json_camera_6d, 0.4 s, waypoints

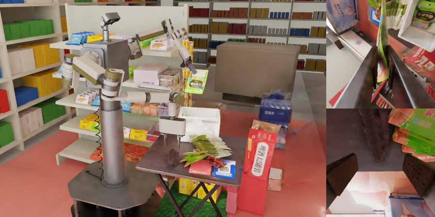R 53 212 1711, 1 94 35, 94 10 -32, 68. L 201 -232 1936, 43 85 -31, 8 30 95, 10. Camera 909, 0 -94 -34
{"right": {"position": [0.053, 0.212, 1.711], "rotation": [0.339, -0.330, 0.881, 0.941, 0.104, -0.323], "gripper": 0.068}, "left": {"position": [0.201, -0.232, 1.936], "rotation": [-0.897, 0.437, -0.061, 0.083, 0.303, 0.949], "gripper": 0.010}}

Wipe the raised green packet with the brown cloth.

{"right": {"position": [0.075, 0.212, 1.704], "rotation": [0.339, -0.327, 0.882, 0.939, 0.053, -0.341], "gripper": 0.061}, "left": {"position": [0.201, -0.232, 1.937], "rotation": [-0.897, 0.438, -0.061, 0.083, 0.303, 0.949], "gripper": 0.005}}
